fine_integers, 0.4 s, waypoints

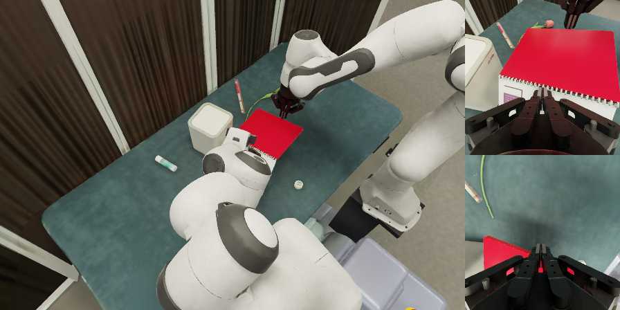R 427 -159 180, -2 11 -99, -93 -36 -2, 1. L 408 42 164, 23 -66 -71, -91 -40 7, 1. Camera 1 499 1107, 39 -36 -85, -68 -74 0
42711,-15899,17952,-25235,17248,1280,120,40832,4159,16404,21473,-13616,8143,125

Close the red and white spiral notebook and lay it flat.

41637,-15589,23952,-25181,17910,868,7,39623,2553,17804,20110,-14289,8113,0
